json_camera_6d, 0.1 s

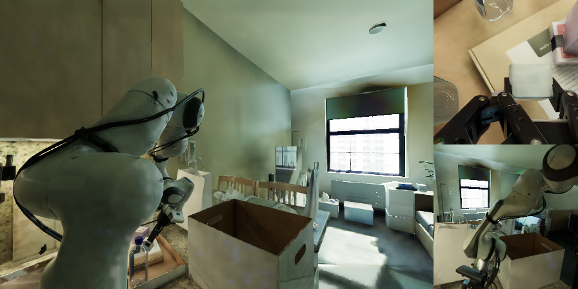R -318 461 824, -56 83 -2, 1 3 100, 44. Camera 541, -1 -100 1
{"arm": {"position": [-0.318, 0.461, 0.824], "rotation": [-0.831, -0.555, 0.019, 0.006, 0.025, 1.000], "gripper": 0.044}}

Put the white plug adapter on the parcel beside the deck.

{"arm": {"position": [-0.325, 0.479, 0.835], "rotation": [-0.822, -0.570, 0.015, 0.008, 0.015, 1.000], "gripper": 0.004}}
